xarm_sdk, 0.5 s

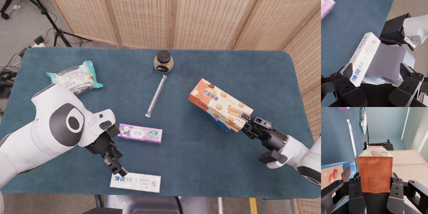R 479 -291 153, 54 84 -4, 6 1 100, 43. L 277 125 172, -43 -52 -74, -65 -40 65, 85. Camera 241 -5 842, 35 3 -94, 9 -100 0
right.set_servo_cartesian([479.0, -291.0, 152.8, 92.3, -2.3, 147.0])
right.set_gripper_position(432)
left.set_servo_cartesian([277.1, 125.0, 171.9, 138.7, -9.3, -50.3])
left.set_gripper_position(847)

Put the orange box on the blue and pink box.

right.set_servo_cartesian([473.9, -342.3, 116.5, 92.0, 0.0, 137.1])
right.set_gripper_position(430)
left.set_servo_cartesian([243.8, 101.3, 150.4, 158.1, 0.1, -67.1])
left.set_gripper_position(850)
